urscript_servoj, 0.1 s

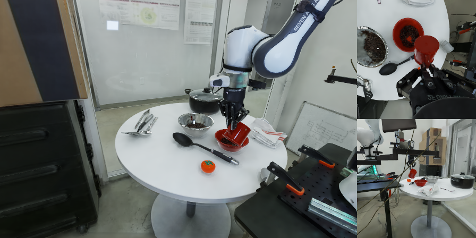R joints -51 19 53 -148 -47 150 -46, 411 43 186, -3 -10 -99, -100 1 3, 14. Camera 33 550 506, 74 -50 -45, -55 -83 3
servoj([-0.8986, 0.3390, 0.9202, -2.5860, -0.8135, 2.6221, -0.8052])
rq_move(213)

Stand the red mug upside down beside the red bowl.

servoj([-0.7856, 0.2473, 0.8267, -2.6428, -1.0070, 2.5473, -0.5775])
rq_move(255)
